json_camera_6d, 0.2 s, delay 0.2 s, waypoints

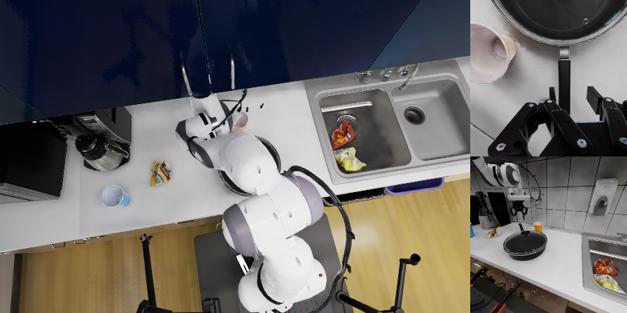R -101 -95 1145, 0 31 95, -54 80 -26, 48. Camera 1221, 0 -31 -95
{"arm": {"position": [-0.101, -0.095, 1.145], "rotation": [0.842, 0.513, -0.169, -0.540, 0.800, -0.261], "gripper": 0.048}}

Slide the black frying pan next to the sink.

{"arm": {"position": [-0.098, -0.073, 1.193], "rotation": [0.843, 0.514, -0.160, -0.539, 0.801, -0.263], "gripper": 0.048}}
